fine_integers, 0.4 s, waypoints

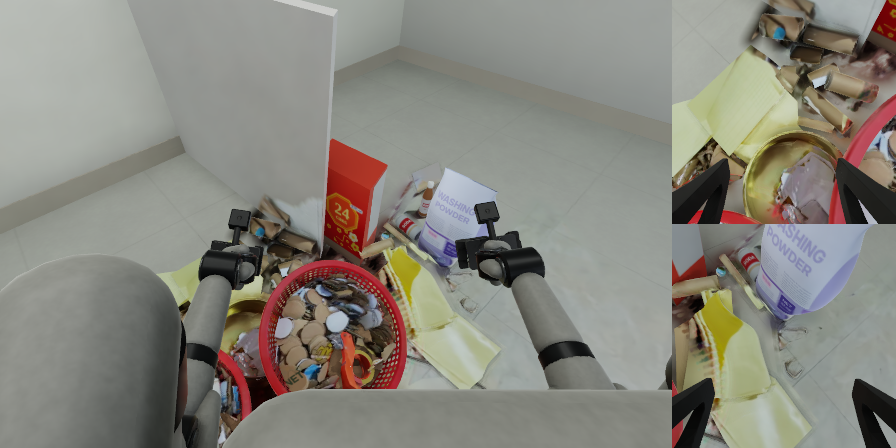R 591 -289 479, 75 -13 -65, 2 -97 22, 89. L 574 297 462, 69 13 -71, -1 -98 -19, 67. Base. Camera 65 60 1096, 70 0 -72, 0 -100 0
59109,-28864,47858,26825,1632,12003,8930,57394,29666,46240,-27496,1274,-11064,6712,0,0,0

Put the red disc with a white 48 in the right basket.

59110,-28863,47858,26825,1632,12003,8847,48192,39255,37779,-30328,942,-5947,6866,0,0,0
